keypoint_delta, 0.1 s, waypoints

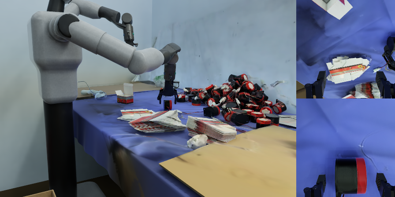R 105 270 1355, -1 94 34, 100 0 3, 72. L -91 84 1471, 11 96 -24, 99 -10 4, 72. Camera 314, 0 18 98, 100 0 0

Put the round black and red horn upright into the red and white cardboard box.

R500508502500500500500500500 L500501501500500499500500499
